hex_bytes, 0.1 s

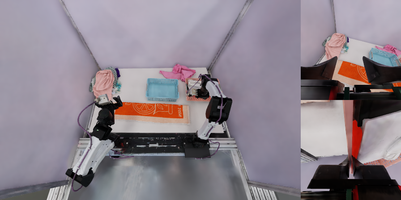R 428 889 494, 8 99 5, 8 -6 100, 5. L -280 699 395, -19 4 98, 97 -15 19, 89. Camera 986, -2 88 48, 100 3 0

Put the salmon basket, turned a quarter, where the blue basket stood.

8097E884D80380380CFFF800800800800800800000
